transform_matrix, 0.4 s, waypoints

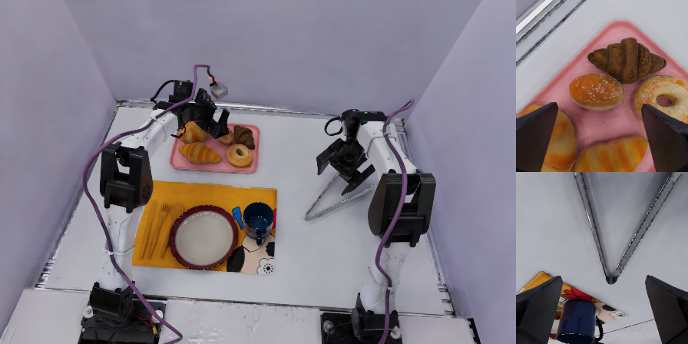R 396 -248 102, 6 -1 -100, -71 -71 -4, 88. L 601 130 107, 56 -61 -57, -73 -69 2, 88. Camera -115 -25 879, 56 1 -83, 6 -100 3
right matrix: 0.706 -0.705 0.063 0.396 -0.706 -0.708 -0.013 -0.248 0.054 -0.035 -0.998 0.102; gripper: 0.088
left matrix: 0.400 -0.727 0.557 0.601 -0.400 -0.686 -0.608 0.130 0.825 0.020 -0.565 0.107; gripper: 0.088

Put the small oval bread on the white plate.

right matrix: 0.661 -0.750 -0.016 0.394 -0.750 -0.662 0.006 -0.258 -0.015 0.008 -1.000 0.089
left matrix: 0.332 -0.784 0.525 0.622 -0.411 -0.621 -0.667 0.120 0.849 0.005 -0.528 0.107
